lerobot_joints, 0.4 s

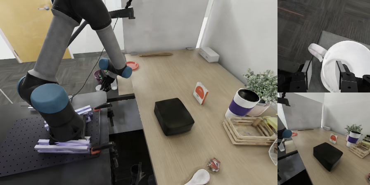R joints -138 -47 117 -130 -70 -160, 147 426 -144, -58 -6 -81, -25 96 11, 33. Camera 253 -451 577, 16 73 -67, 98 -22 0
{"j1.pos": -138.0, "j2.pos": -46.6, "j3.pos": 116.9, "j4.pos": -130.4, "j5.pos": -70.2, "j6.pos": -160.1, "grip.pos": 39}

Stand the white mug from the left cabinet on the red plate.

{"j1.pos": -138.0, "j2.pos": -46.5, "j3.pos": 117.0, "j4.pos": -130.6, "j5.pos": -70.2, "j6.pos": -160.0, "grip.pos": 35}
